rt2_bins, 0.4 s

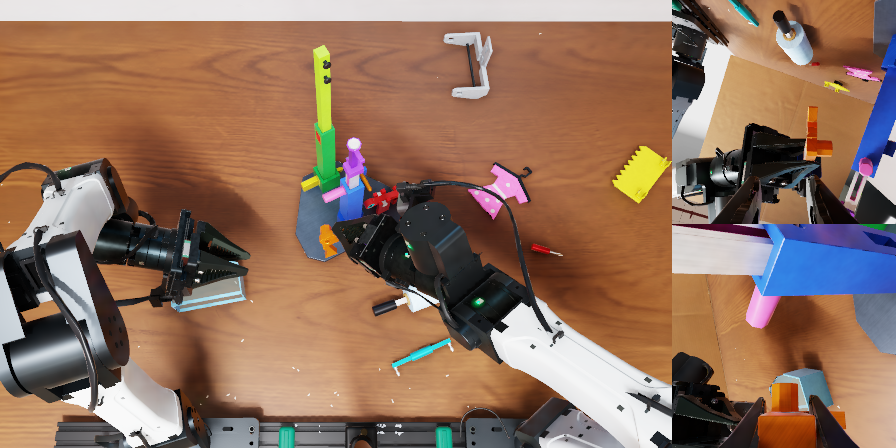R 277 26 170, 49 69 -53, -19 -51 -84, 18. L 238 172 160, -7 -93 -36, 95 5 -32, 21. Camera 29 36 909, 33 0 -94, 0 -100 0

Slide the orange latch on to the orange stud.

0 143 96 122 128 113 152 255 128 128 128 128 128 128 197
